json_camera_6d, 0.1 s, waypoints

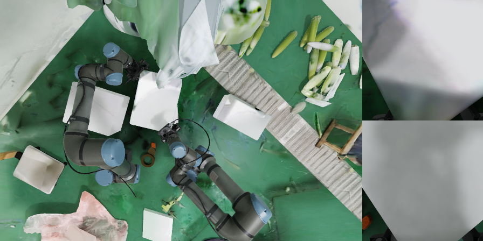R -79 51 1221, -22 -35 91, 76 -64 -6, 75. L -237 -290 1193, 34 18 92, -72 68 13, 74. Camera 1565, 0 10 -99
{"right": {"position": [-0.079, 0.051, 1.221], "rotation": [-0.608, -0.683, -0.405, 0.764, -0.642, -0.063], "gripper": 0.075}, "left": {"position": [-0.237, -0.290, 1.193], "rotation": [0.608, 0.706, -0.364, -0.718, 0.684, 0.126], "gripper": 0.074}}

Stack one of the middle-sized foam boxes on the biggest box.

{"right": {"position": [-0.080, 0.051, 1.221], "rotation": [-0.614, -0.676, -0.408, 0.758, -0.648, -0.067], "gripper": 0.070}, "left": {"position": [-0.234, -0.288, 1.192], "rotation": [0.612, 0.701, -0.366, -0.713, 0.689, 0.128], "gripper": 0.070}}
